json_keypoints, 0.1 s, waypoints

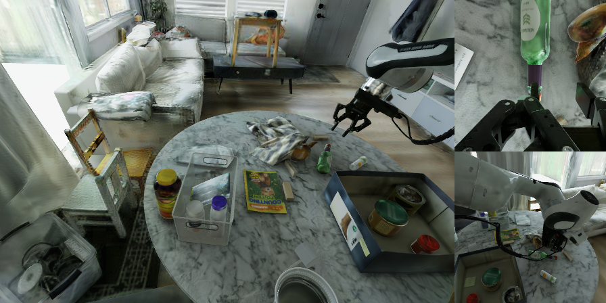R 676 -360 130, 17 31 -94, 86 42 29, 46. Camera 366 465 595, 61 -49 -63, -60 -80 5
{"arm": {"points": [655.5, -396.9, 242.4, 647.4, -374.1, 120.3, 703.8, -346.2, 139.5]}}

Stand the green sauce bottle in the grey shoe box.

{"arm": {"points": [660.3, -412.2, 225.3, 650.0, -388.6, 103.5, 707.8, -362.2, 121.7]}}
